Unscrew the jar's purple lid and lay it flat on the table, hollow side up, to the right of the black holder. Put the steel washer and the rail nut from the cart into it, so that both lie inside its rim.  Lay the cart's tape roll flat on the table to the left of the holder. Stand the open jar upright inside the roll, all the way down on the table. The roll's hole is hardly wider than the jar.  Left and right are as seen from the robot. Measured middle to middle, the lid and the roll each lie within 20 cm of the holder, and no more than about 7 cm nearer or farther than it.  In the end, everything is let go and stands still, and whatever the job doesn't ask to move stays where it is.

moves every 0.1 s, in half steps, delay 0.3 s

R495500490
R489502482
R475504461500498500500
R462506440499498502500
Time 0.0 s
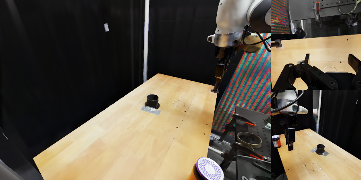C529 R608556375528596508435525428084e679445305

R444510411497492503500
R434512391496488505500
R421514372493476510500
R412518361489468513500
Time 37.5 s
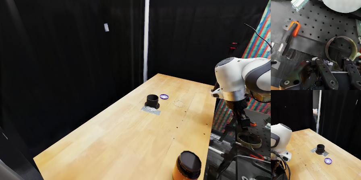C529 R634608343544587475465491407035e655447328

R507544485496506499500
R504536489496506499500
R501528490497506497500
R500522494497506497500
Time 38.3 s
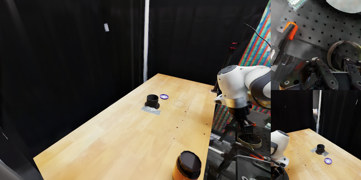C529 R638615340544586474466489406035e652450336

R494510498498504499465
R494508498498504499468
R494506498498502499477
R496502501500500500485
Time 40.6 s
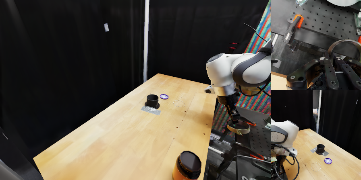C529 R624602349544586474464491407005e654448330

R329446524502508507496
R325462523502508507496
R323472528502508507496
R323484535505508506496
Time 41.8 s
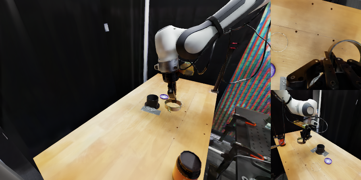C529 R548585367525596488459499409005e633463347

R361562536e385660512
R390576528
R416586522
R446584512
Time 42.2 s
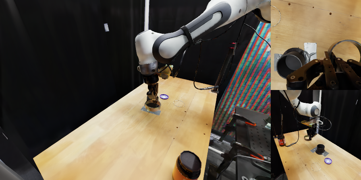C529 R525591373522597490457500409005e618479352

R465578510
R481562509
R487546508
R489528507
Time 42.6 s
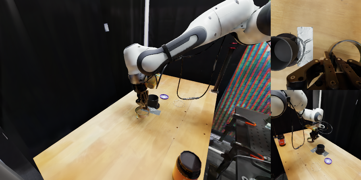C529 R514605375523597489456500410005e607497353

R490518505
R491504503
R491496503
R491492503
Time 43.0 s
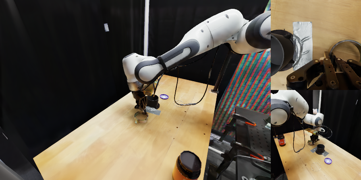C529 R513614375525596488455500411005e605505353

R491490503
R493490502
R495490503
R497492501
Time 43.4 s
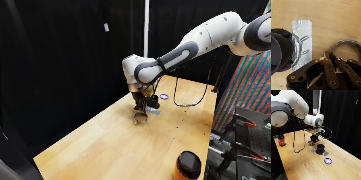C529 R512615376524596488455500411005e604507353

R500494500
R503496499
R503498497
R503498497
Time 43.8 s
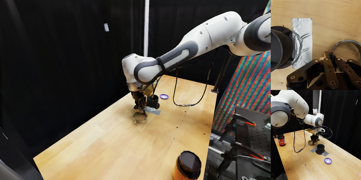C529 R511614376524597488457500410005e604507353

hold
hold
hold
hold
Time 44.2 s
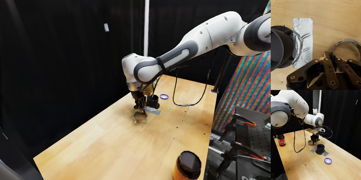C529 R511614376524596488457500410005e604507353

R501500498500502500521
R499500497500502500521
R499500497500502500519
R499498497500502500511
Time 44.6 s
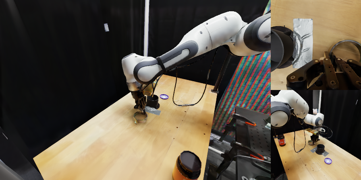C529 R512614376524596488457500410005e604507353

R501488498
R501478498
R503452497
R504428493
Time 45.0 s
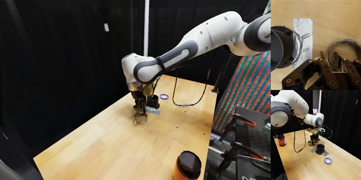C529 R511614376524596488457500410025e604507353

R513400471502498501500
R523380448501496503500
R541378408503486505507
R563384379502478507507
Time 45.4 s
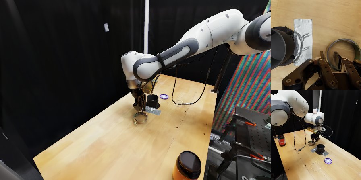C529 R510609376524596488457499410025e604504352

R581400356505468512521
R590416348505462516516
R601432345507456519529
R607442347508454521521
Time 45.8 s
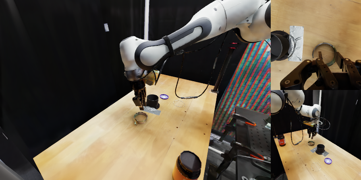C529 R510593364521597489464498407034e609491349

R609450348507452523529
R610454350507452523521
R607460353507454523517
R603466360510456522509
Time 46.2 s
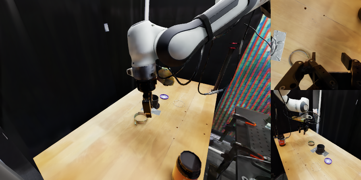C529 R516582340515599493483496401063e619472341

R597476373509466519500
R589484385508474515500
R578498405507484511500
R568508419508490509500
